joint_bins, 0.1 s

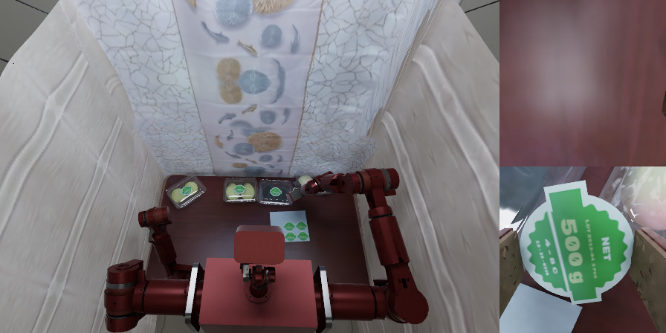R joints 18 99 94 71 -18 7 -3, 535 -189 112, 40 7 -91, 47 -87 14, 48. L joints 51 108 -91 -117 25 134 -76, 333 416 129, 24 1 -97, 97 -2 24, 74. Camera -130 0 1373, 54 3 -84, 3 -100 -2

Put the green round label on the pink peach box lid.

130 126 120 135 143 111 134 127 128 128 128 128 128 128 128 255
